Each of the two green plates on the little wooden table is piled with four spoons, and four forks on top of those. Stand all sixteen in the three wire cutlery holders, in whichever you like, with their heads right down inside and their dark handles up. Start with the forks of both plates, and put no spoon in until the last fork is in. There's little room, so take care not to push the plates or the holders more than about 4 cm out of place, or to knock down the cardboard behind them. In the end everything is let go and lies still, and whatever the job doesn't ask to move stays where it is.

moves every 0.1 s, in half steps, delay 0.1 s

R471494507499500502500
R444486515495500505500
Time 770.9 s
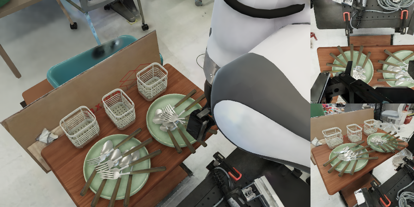C557 R529624312505600500424504435088e601539220

R430484518496500507500
R413478524496502507500
R402476529
R394474531499504502500
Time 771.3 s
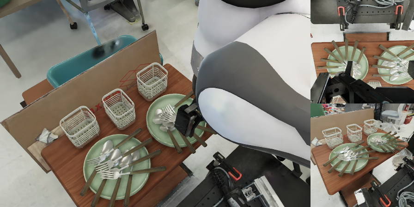C557 R522622314502600499424501435088e598538224

R414478526
R412480527
R408478528500504502500
R398472530501506504500
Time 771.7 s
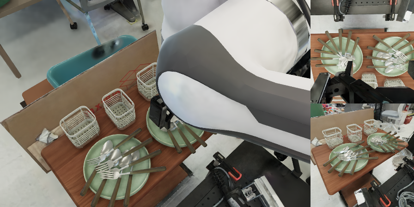C557 R511620317502600499424501435088e592536231

R415476524
R413478524
R416478526
R415478524
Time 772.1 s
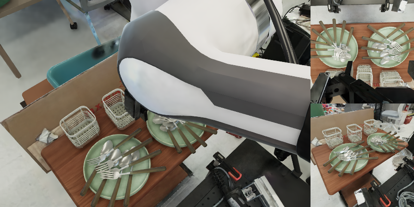C557 R500617320500600501424501435088e586535237

R430480518
R440482516
R449484512
R457482510
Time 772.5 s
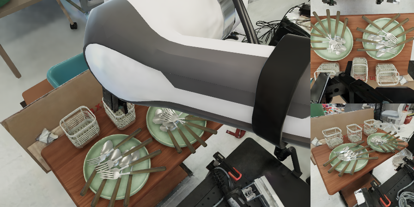C557 R490615323499600501424500435088e580535243

R463484507
R468484505
R472484504
R474486504
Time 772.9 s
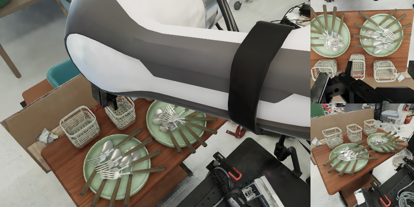C557 R486614325499600501424500435088e577535246

R478486503
R480488503
R480486503
R484488500
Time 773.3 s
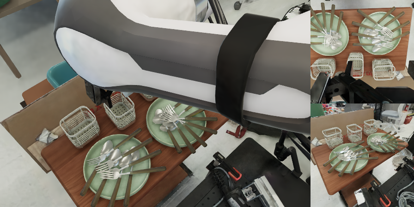C557 R483614325499600500424499435088e576535247

R487488499
R492490500
R494490499
R496490499
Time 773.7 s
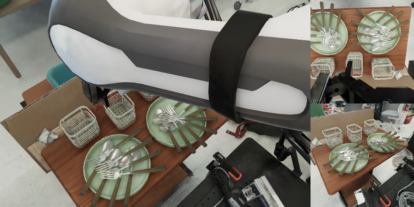C557 R482613325499600500424499436088e575536248

R496492499
R496494501
hold
hold
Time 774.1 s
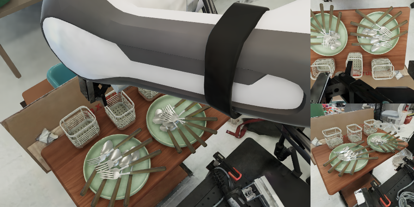C557 R481612325500600499423499437088e574536249

hold
hold
hold
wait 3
R524520507500500500460
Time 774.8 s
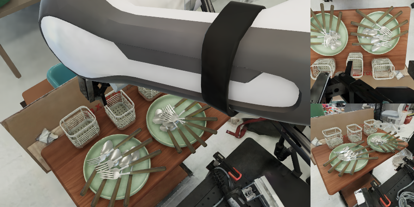C557 R481612326500600499423500437088e574536249

R546538514500500500460
R551542515500500500460
R564552520500494502471
R571556524503488503481
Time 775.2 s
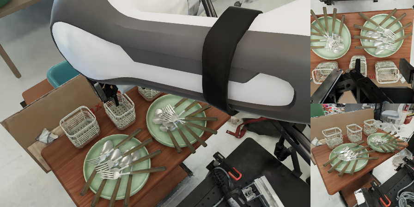C557 R485616327502600498422501438060e574536249

R582562524503484503491
R570548519503486505500
R572548516501486506500
R574550518501484506500
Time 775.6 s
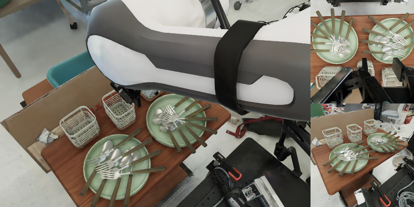C557 R494624331503600497424501435045e576536249

R581558520501480506500
R567548515503482505500
R570550517503482503500
R572552516503482503500
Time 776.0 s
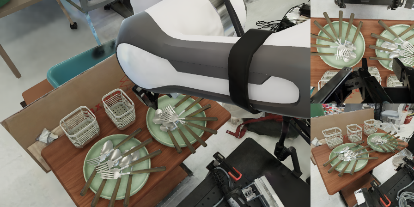C557 R503632334504600496428500430045e578535249

R578558519501480504500
R567548515501484506500
R570550517503484505500
R572552518503482505500
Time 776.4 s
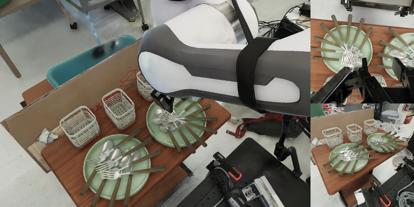C557 R512640336505600495433500426045e579535249

R579560521503480503500
R567550515503482503500
R566552518503482503500
R566558518501482504500
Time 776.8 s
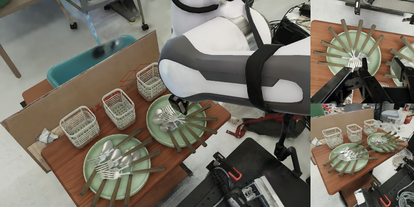C557 R521647339506600495438500421045e580535250

R573566522501480504500
R562558520501484504500
R562562520503484503500
R562564520503482503500
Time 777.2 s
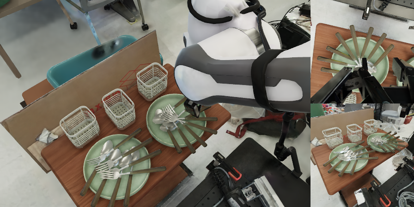C557 R530654342507600495443500418045e580536252

R567572521502480501500
R557560517500484502500
R554568518500484502500
R547568518503484503500
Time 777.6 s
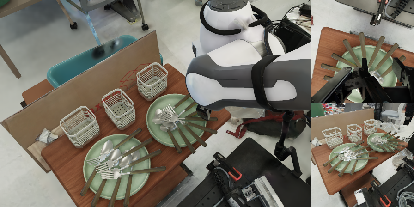C557 R538663344508600495449500414045e578536256

R547570516503484503500
R540558511503486503500
R530552507503488503500
R520546506503490503500
